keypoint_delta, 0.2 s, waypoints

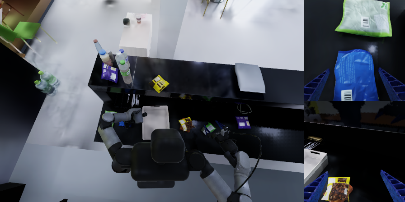R 476 979 189, -36 28 89, 93 3 36, 103. L -264 1231 262, -63 78 1, 1 0 100, 102. Camera 1281, 1 93 36, 100 -1 0

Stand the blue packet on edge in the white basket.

L500508500500500504500500496
